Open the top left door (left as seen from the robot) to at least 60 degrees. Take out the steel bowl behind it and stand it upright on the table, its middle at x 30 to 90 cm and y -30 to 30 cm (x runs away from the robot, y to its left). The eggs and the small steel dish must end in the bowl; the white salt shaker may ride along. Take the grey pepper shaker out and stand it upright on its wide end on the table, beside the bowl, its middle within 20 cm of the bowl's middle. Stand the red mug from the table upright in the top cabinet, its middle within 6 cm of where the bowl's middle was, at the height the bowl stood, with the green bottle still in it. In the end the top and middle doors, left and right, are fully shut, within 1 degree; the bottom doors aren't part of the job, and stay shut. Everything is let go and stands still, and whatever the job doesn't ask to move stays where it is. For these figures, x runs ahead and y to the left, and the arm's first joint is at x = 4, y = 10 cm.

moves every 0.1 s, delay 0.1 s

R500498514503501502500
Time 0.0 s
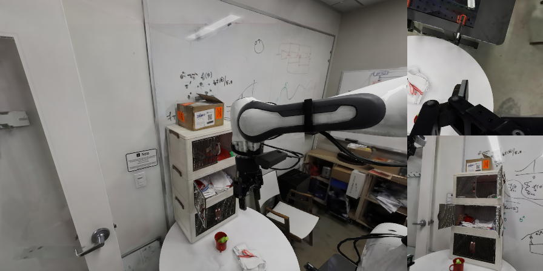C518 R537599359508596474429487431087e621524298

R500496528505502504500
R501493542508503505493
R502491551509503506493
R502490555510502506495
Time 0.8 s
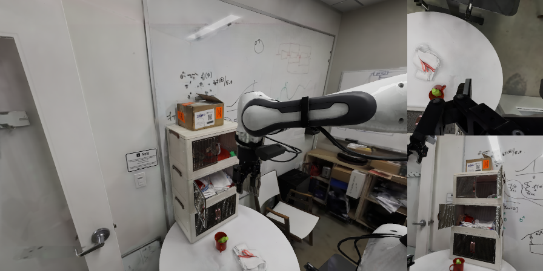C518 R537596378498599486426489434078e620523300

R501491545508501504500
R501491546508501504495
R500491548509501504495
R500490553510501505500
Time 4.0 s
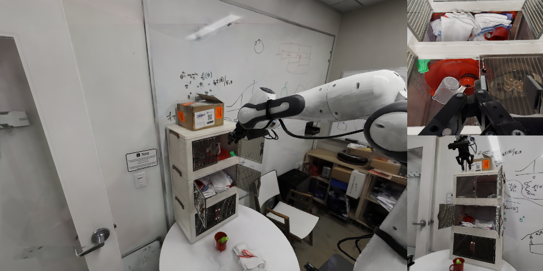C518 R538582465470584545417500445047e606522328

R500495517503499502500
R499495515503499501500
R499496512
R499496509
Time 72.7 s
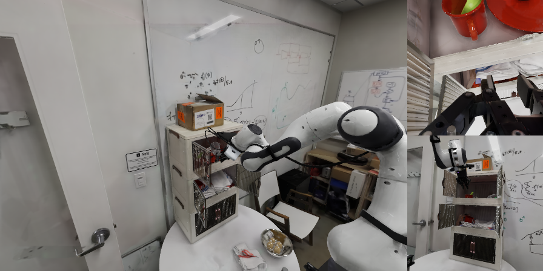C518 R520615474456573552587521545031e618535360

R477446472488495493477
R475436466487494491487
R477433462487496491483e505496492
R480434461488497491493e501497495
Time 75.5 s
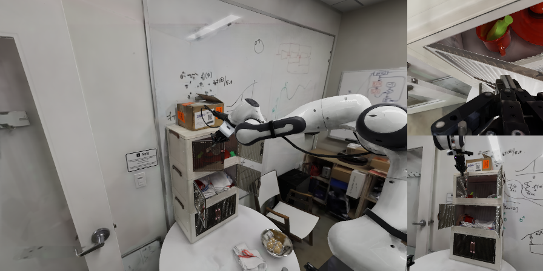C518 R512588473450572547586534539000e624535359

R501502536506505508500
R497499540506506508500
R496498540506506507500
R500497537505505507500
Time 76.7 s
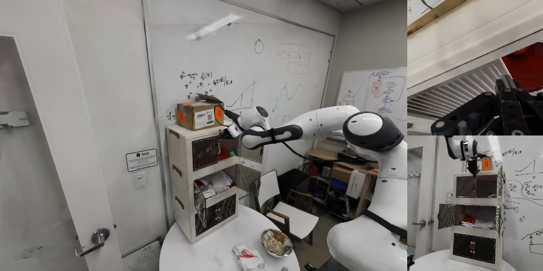C518 R525586494445561558584542535000e629543367

R548492497493503489500
R539493498494503490500
R539489501494503491500
R541488503493504490500
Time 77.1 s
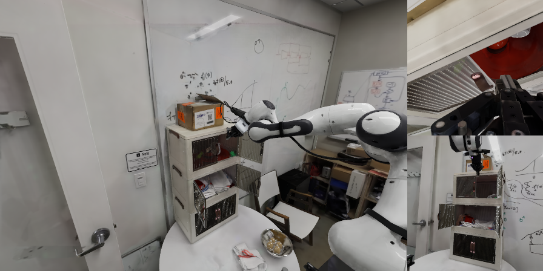C518 R536585494451567555587537532000e633542364

R546485505492505490500
R539486504494504491500e507499495
R541485503494505492500e507500496
R543486503493505492500
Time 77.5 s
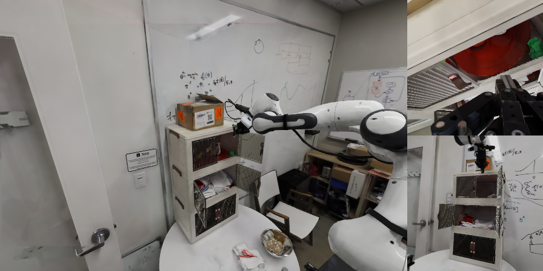C518 R547582497458574552591533526000e635541363

R549486505493506491500
R542488505495505493500
R542487505495506494500
R544488504494507494500e506504502
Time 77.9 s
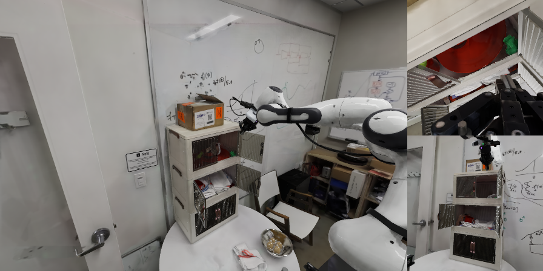C518 R559578499466580550594528520000e636541362

R549487504493508493500e504504503
R542488504494507494500
R543489509494507495500
R544490512494507495500
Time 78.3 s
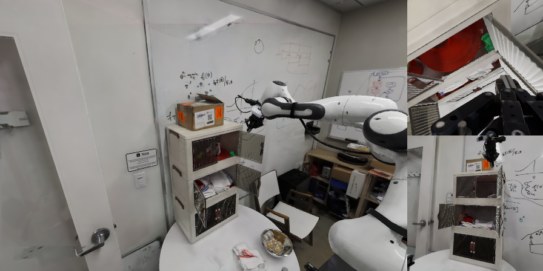C518 R570576500473584547596524512000e636542363

R547491517494508494500
R538492516495506495500
R534497523496505495500e492519525
R532502529496504495500e487526533
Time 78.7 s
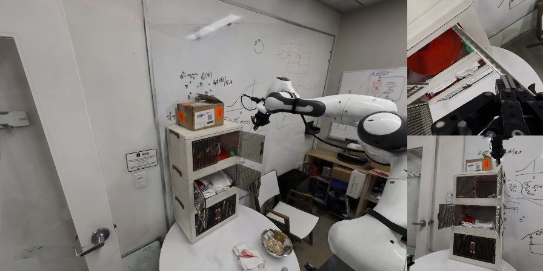C518 R583574505479588543598521505000e635545367

R533507536496504496500
R527508531496503498500
R516520521498502499500
R507529510
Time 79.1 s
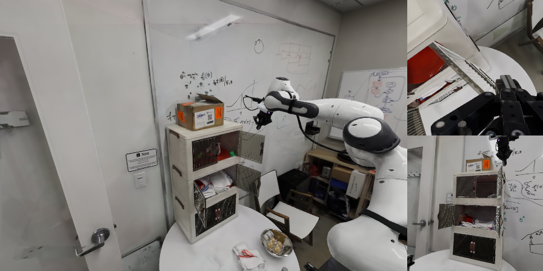C518 R588576512482589541598519503000e632550374

R502538503
R491528492504500500500
R482518480507500501500
R476508469508500502500
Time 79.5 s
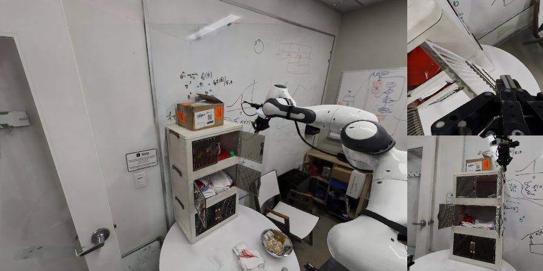C518 R584586514477588541597522507000e635553375

R483503469506501501500e530484470
R481503467507501500500e526484471
R477503468508500501500
R470503468509499503500
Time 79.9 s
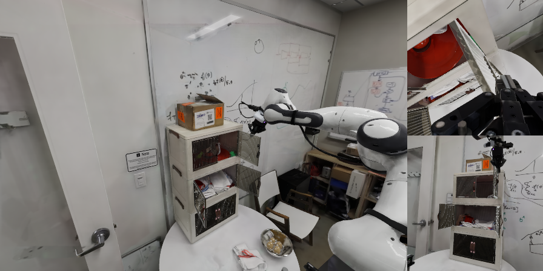C518 R576586508472585545596526512000e641551371

R477504472507500502500
R475504475507500503500
R471503478508500504500
R466502479508499505500
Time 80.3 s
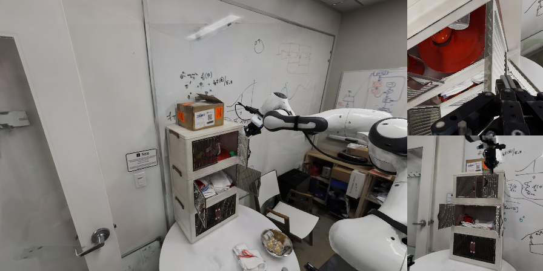C518 R565587501465580549594530519000e645550367

R473502482507500504500
R471502482506500504500
R469501483506500505500
R464500482506499506500
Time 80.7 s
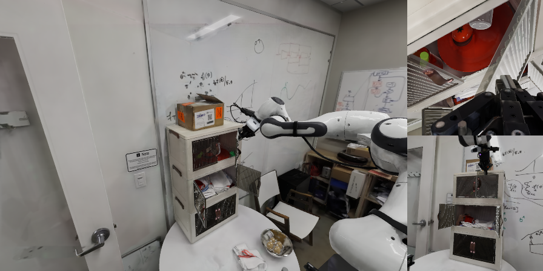C518 R552588496457574553590534526000e646550366

R470500485505500504500
R467500486505500505500
R464500487505499505500
R459501488505499506500
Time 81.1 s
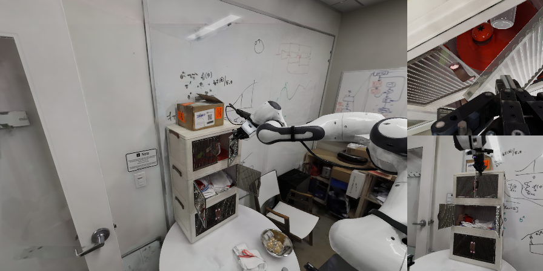C518 R541588492451569554587538531000e645550367

R469501491504500505500
R472501500504500505500
R477500507504501504500
R479499512504501504500e485503511
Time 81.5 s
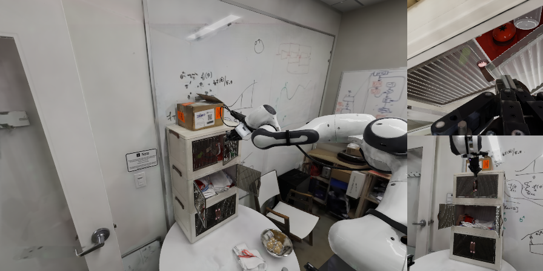C518 R531590490446565554584541536000e642551370

R483497513503501504500
R486495514503502504500
R490494514502502503500
R492494514502502503500
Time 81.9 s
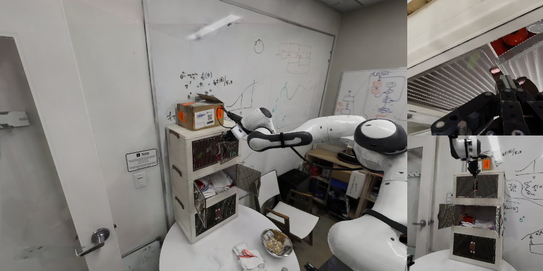C518 R525590493443562554582543537000e639553373

R493494514502502502500
R494494513503501502500
R494494513503501502500
R494494512503501502500
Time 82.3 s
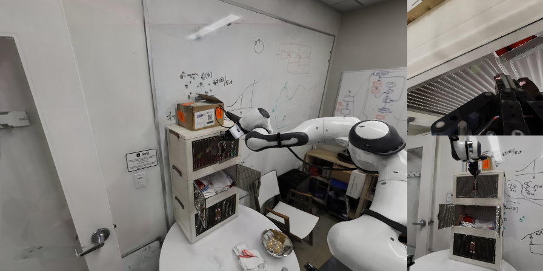C518 R523590495442561554582544537000e637554375

R495494511503501501500
R497494509
R500494507
R502495506
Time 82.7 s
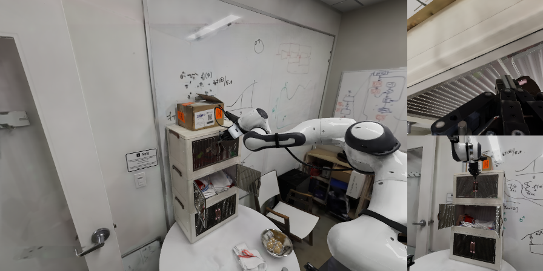C518 R521590496441560554581545538000e636555377

R503495505
R502496504
R501498502
hold
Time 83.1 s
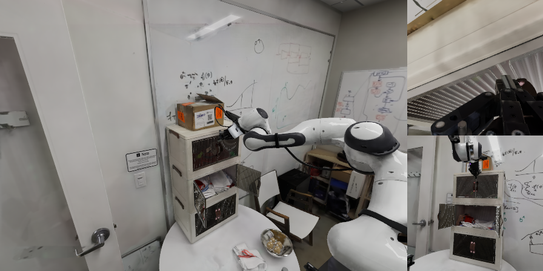C518 R522589498442559556581544539000e635556377

hold
hold
hold
hold
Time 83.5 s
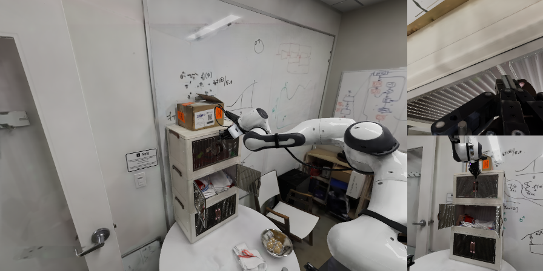C518 R521589498442559556581544538000e635556377

hold
R511503490499501499500
R522507481498501499500
R533510471497501498500
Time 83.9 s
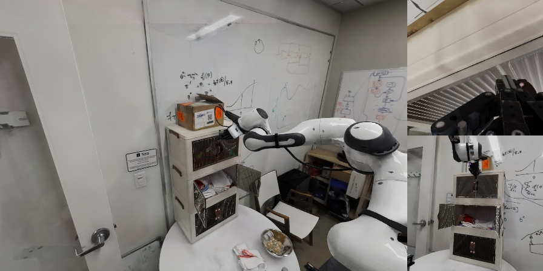C518 R522589497442559556581545537000e637555376

R531509471498501497500
R534517477496502495500
R534525485494504493500
R536531491492504492500
